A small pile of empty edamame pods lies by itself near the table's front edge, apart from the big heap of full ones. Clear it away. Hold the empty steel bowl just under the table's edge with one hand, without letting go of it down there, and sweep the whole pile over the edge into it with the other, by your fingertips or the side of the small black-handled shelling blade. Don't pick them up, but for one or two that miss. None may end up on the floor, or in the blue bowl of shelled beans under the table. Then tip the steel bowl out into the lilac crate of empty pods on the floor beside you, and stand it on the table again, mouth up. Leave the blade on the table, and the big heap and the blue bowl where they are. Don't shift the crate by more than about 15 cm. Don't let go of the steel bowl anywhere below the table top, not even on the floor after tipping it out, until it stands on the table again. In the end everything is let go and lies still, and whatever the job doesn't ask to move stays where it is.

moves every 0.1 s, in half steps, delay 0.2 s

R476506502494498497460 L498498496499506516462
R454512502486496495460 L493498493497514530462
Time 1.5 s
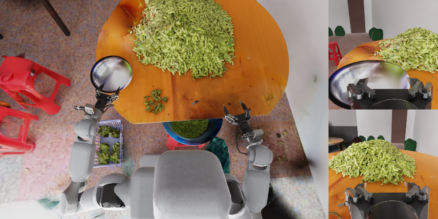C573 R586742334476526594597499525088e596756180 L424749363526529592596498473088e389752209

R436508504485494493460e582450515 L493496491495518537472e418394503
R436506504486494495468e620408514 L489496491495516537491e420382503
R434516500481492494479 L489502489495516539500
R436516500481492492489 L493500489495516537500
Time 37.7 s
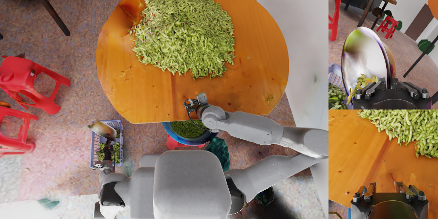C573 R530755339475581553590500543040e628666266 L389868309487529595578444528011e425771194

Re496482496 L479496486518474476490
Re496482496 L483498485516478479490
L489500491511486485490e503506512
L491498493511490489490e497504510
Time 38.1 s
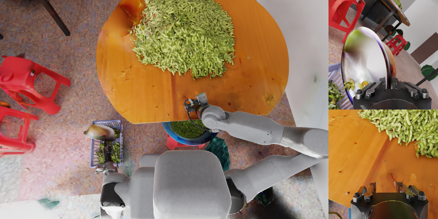C573 R529755339475581553590500543040e627665266 L383867305472520594558426533011e432774197

L497496494511492491490
L497502492511490489490
L495500492511488489490
Re496484496 L494498495509490489490
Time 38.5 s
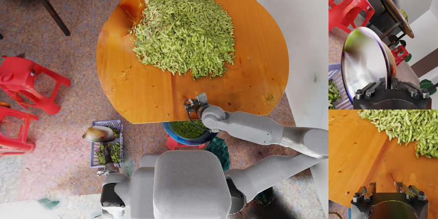C573 R530755339475581553590500543040e627664266 L381867303466516593549419532011e434775199

Re496482496 L495498494509492489490e499502506
L498496498506496495490e494500505
L506498503
L506496503
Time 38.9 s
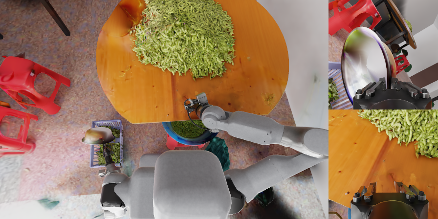C573 R529755339475581553590500543040e626663266 L379867301461514591541414531011e435776200

L504496504
L504496504
L504496504
L504496504
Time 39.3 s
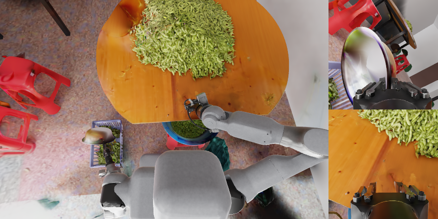C573 R530755339475581553590500543040e626662266 L379867301461514591541414531011e435776200

L502498502
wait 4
L514466497499508514490
L526432494496518528490
L531416489495522533490
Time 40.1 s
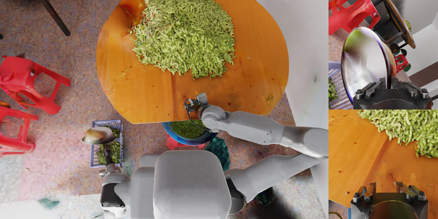C573 R529755339475581553590500543040e626662266 L380866302462513592544415530011e434775199

L529412489495522533490
L534412493497522532490
L531412491497522532490e458444431
L533412491495522533490e460440435
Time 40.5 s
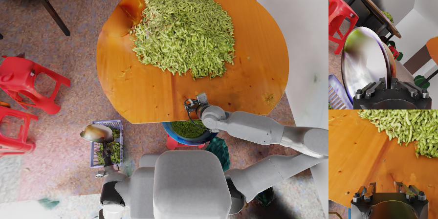C573 R529755339475581553590500543040e626662266 L387848300475509596569431524011e430766183

L535412491495522533490
L533410491497522532490
L529410491497522534490
L528408494497522534490e495444448
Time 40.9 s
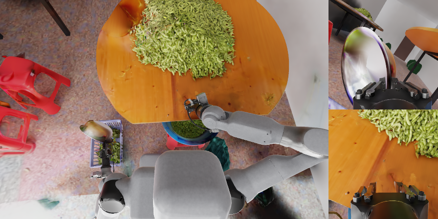C573 R529755339475581553590500543040e626662266 L394832298489508599586451514011e423755171

L526406496497520532490e510448449
L516400499497518532490
L516396503499520532490
L519390508499524534490e487440467
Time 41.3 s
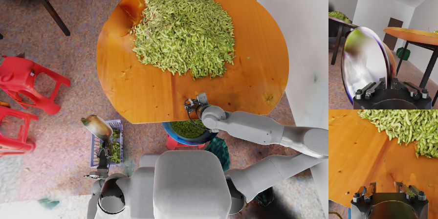C573 R529755339475581553590500543040e626662266 L400815297502511599596473501011e420743162

L517390511499524534490e491444471
L510380517501522532490
L510378523501522532490
L512376525503524534490
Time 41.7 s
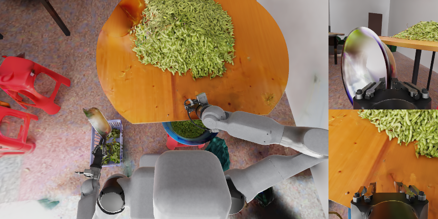C573 R529755339475581553590500543040e626662266 L404794299517514598599496484011e416731156

L512376525503524534490
L512378523501524534490
L512378523501526534490
L512382525501526534490
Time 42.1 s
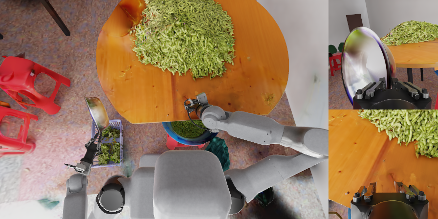C573 R529755339475581553590500543040e626662266 L406770304529519594593519467011e408718155

L512386527501524534490e469462513
L519406528501522534490e469478517
L521424532503522534490
L527450534503522534490
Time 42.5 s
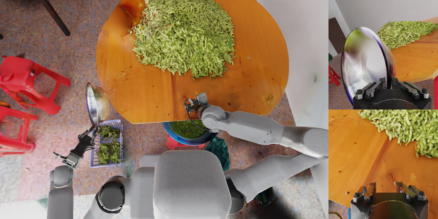C573 R529755339475581553590500543040e626662266 L408752308539527588580536453011e401709157

L529466536501522536490
L535484537501520536490
L538492539503520536490
L542506541501520534490
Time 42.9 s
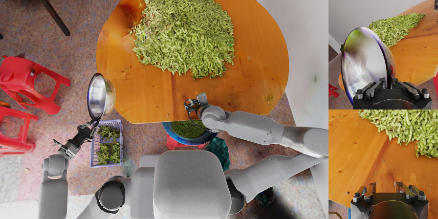C573 R529755339475581553590500543040e626662266 L414743316545539581557557441011e391706165

L542514543501518534490
L544520542503518534490
L546524542503520534490
L548528542501520534490
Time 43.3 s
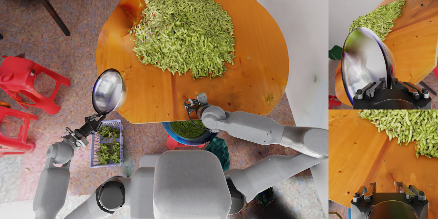C573 R529755339475581553590500543040e626662266 L422747324544550575533569435011e381703178

L548528542501518534490
L548526542501518534490
L548526540501520534490
L548526542501520534490
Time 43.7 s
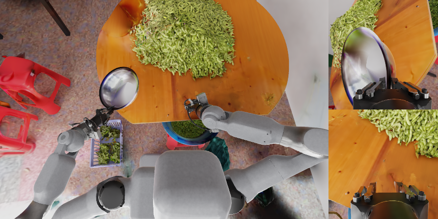C573 R529755339475581553590500543040e626662266 L431753332539561569505573432011e371699195

L543524538501518532490
L528514526502512520490
L520514522501506512490
L514518523501504510490
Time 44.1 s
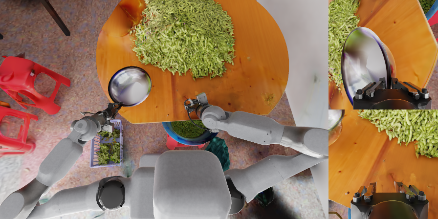C573 R529755339475581553590500543040e626662266 L438758338534568565483572433011e366695212

L518518521501506510490
L512516519503504508490
L509512515503502506490
L505508510
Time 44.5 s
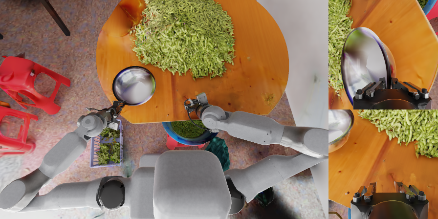C573 R529755339475581553590500543040e626662266 L442761341532571563474571434011e365694221

L503506510
L503508512
L503510512
L503510512
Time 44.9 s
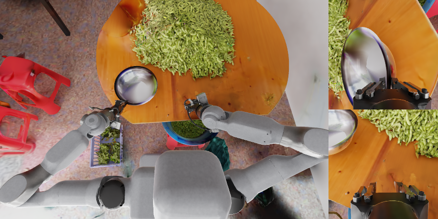C573 R529755339475581553590500543040e626662266 L444763343531571563472570435011e365693225

L501506510
L499502506
L499498506
L498498504
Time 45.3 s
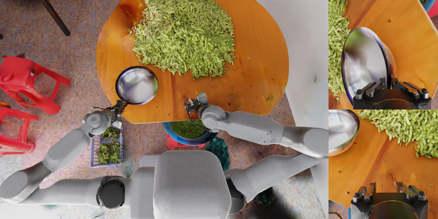C573 R529755339475581553590500543040e626662266 L445765344531571563472570435011e365693228

L498498504
L498498504
L498498504
hold
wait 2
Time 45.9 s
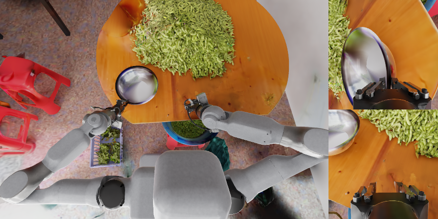C573 R529755339475581553590500543040e626662266 L444765344531571564473571435011e365693228

hold
L500500500500500500530
L500500500500500500530
L500500500500500500524
L500502498498500500507
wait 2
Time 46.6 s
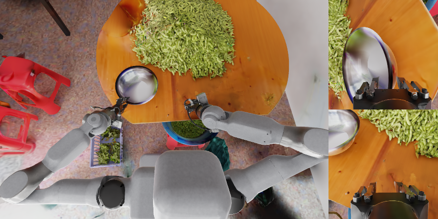C573 R529755339475581553590500543040e626662266 L444765345531570564473571435039e365693228

hold
L490476481
L481450464
L480416452
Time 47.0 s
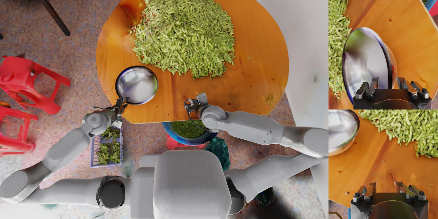C573 R529755339475581553590500543040e626662266 L443764343530572563473570434039e365693224

L479400446
L484416459
L490440475
L499472488
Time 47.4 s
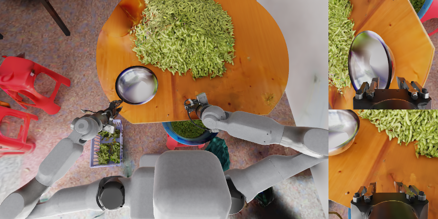C573 R529755339475581553590500543040e626662266 L438748333530571563473570434039e366697211

L502488498
L504500498
L504500498
L504500498
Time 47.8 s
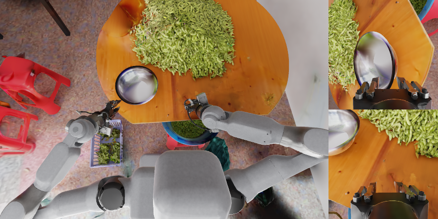C573 R529755339475581553590500543040e626662266 L438744332530571564473570434039e367698208

hold
hold
hold
hold
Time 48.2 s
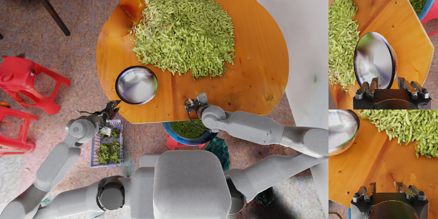C573 R529755339475581553590500543040e626662266 L438744332531571564473570434039e367698208

hold
hold
hold
hold
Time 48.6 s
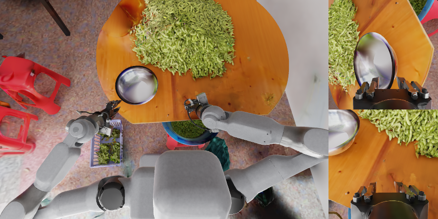C573 R529755339475581553590500543040e626662266 L438744332531571563473570434039e367698208

hold
hold
hold
hold
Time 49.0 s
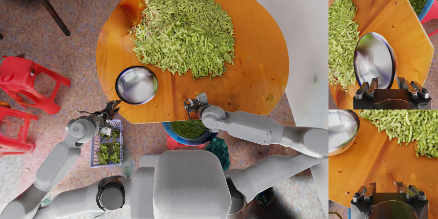C573 R529755339475581553590500543040e626662266 L438744332531571563473570434039e367698208

done
